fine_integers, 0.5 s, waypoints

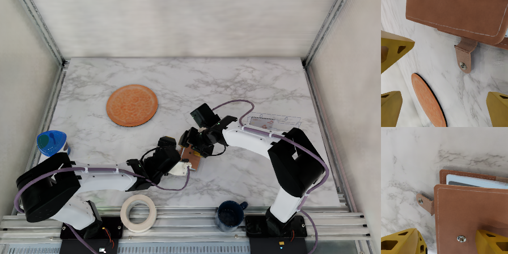R 267 -16 56, 12 47 -87, -27 -83 -49, 50. L 255 63 59, 75 -18 -63, -59 24 -77, 74. Camera -164 -6 944, 51 -2 -86, -1 -100 1
26669,-1615,5641,-26036,3966,-714,5006,25490,6322,5948,-14068,19755,-8682,7398

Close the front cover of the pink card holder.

26666,-1618,5639,-26037,3966,-712,4954,25678,6071,6534,-14104,19589,-9004,7438
